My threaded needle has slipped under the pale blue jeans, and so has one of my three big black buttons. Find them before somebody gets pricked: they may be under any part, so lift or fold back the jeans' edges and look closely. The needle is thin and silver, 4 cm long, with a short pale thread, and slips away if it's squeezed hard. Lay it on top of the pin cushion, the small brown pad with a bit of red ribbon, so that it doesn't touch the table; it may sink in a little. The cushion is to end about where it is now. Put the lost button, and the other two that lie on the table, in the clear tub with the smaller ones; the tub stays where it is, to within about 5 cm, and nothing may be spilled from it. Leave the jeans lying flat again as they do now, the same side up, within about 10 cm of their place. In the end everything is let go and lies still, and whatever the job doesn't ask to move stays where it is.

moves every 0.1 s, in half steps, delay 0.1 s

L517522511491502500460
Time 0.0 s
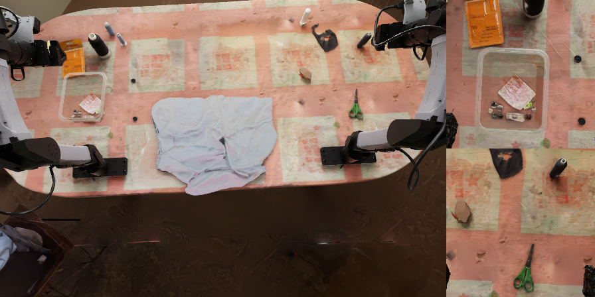C576 R616680373498589546600499506094 L362679365500589546600498504094

L534546522484502501460
L548566529477504502463
L528554523481498502483
L523548525485494503491
L526548529485494503500
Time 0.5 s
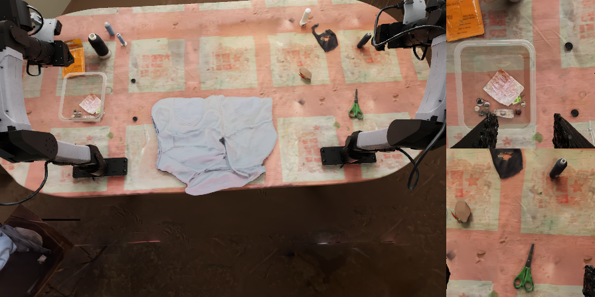C576 R616680373498589546600499506094 L370689368502594535600498499039

L539562533480496503500
L529550526483496503500
L526552524483496503500
L529552526482496504500
L540566532478498504500
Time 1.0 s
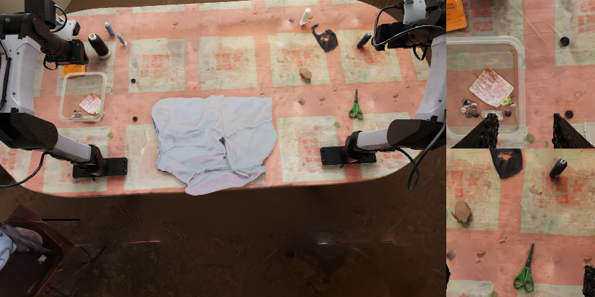C576 R616680373498589546600499506094 L377698373502597524600498498038

L530552524482498504500
L528548523482498504500
L528544523482498504500
L538556531476500503500
L543566531480500503500
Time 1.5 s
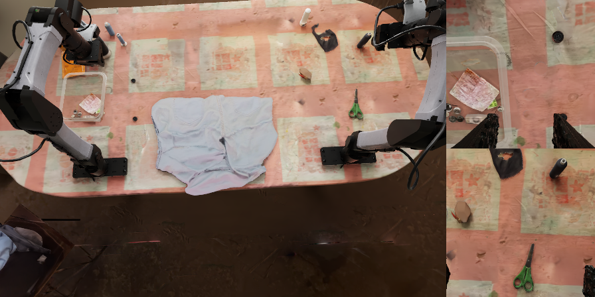C576 R616680373498589546600499506094 L385710378501600509600499495038

L542568528490500502500
L539560524
L537568524504500500500
L533576523
L529576522504500500500
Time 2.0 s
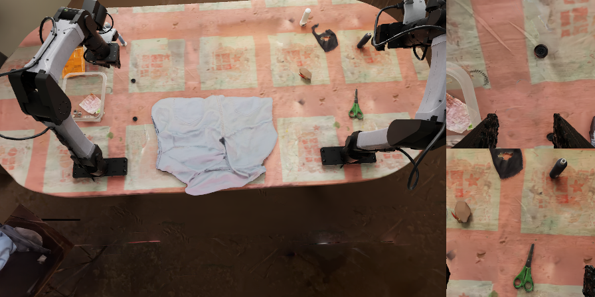C576 R616680373498589546600499506094 L393723383501600505600499493038

L520552522
L516542517
L514538516504498500500
L513542509
L511542505
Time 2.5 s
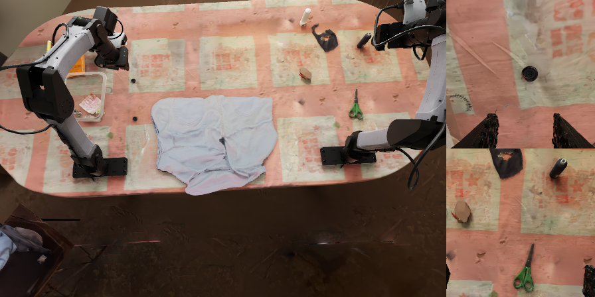C576 R616680373498589546600499506094 L397732386503600509600498492038

L511536505499500502500
L509532505
L509530500
L507530499499500502500
L505532498
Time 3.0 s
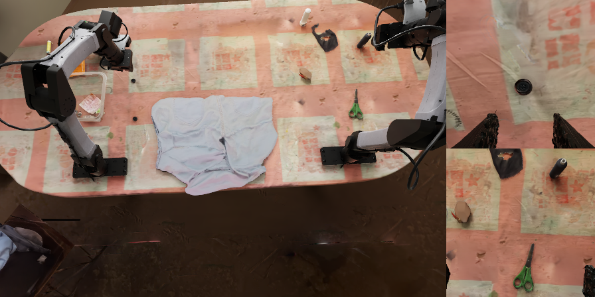C576 R616680373498589546600499506094 L399736388503599510600498491038

L504526497
L503518499
L502516496
L501516494495498504500
L499516493494498504500
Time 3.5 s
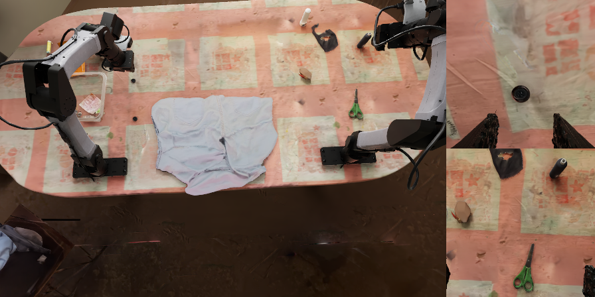C576 R616680373498589546600499506094 L400738388504599512600497491038

L500516491494498504500
L497512492494498504500
L496506494
L496502494
L498500495
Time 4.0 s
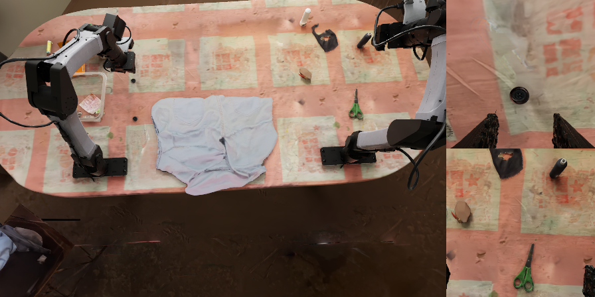C576 R616680373498589546600499506094 L400740388503599510600498492038

L499500497
hold
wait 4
L496520494495500502500
L494536490492500503500
L494542490489500504500
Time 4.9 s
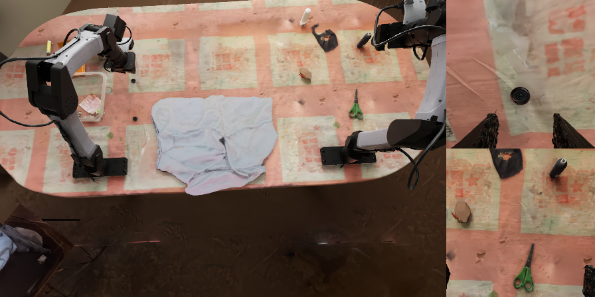C576 R616680373498589546600499506094 L400741388502600509600499492038

L492544489489500504500
L493538492492500503500
L494534495495500502500
L494530495495500502500
L494526499
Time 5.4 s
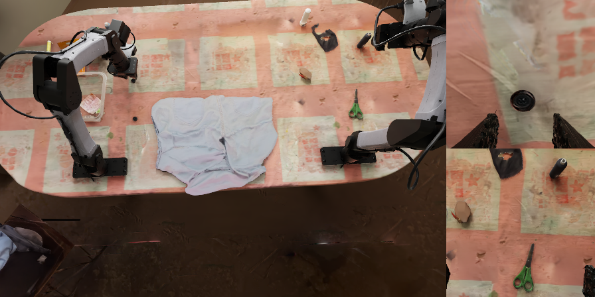C576 R616680373498589546600499506094 L399748385500600501600500492038

L495522502
L495522502500502500500
L496524503497502501500
L496524503
L498518504
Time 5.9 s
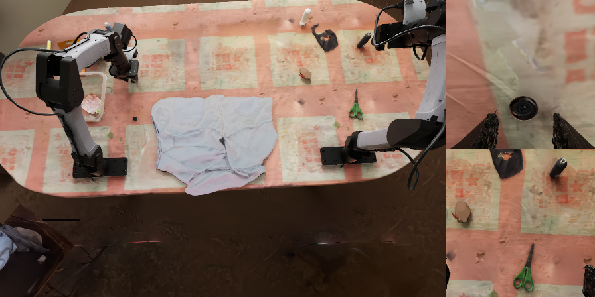C576 R616680373498589546600499506094 L399752384499600498600501492038

L498506508
L498502508
L497502510
L497502510
L498502508
